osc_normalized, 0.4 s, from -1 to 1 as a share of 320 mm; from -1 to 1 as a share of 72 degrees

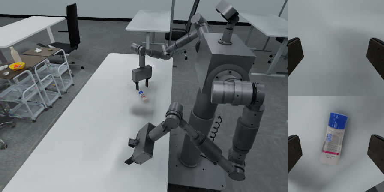R 397 -194 96, 0 2 -100, -74 -68 -1, 78. L 364 426 155, 56 -4 -83, -3 -100 2, 78. Camera 247 849 833, 10 -78 -62, -99 -13 0

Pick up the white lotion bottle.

[-0.006, 0.006, -0.049, 0.042, 0.034, -0.058, -0.99, 0.000, 0.000, 0.000, 0.000, 0.000, 0.000, -0.99]
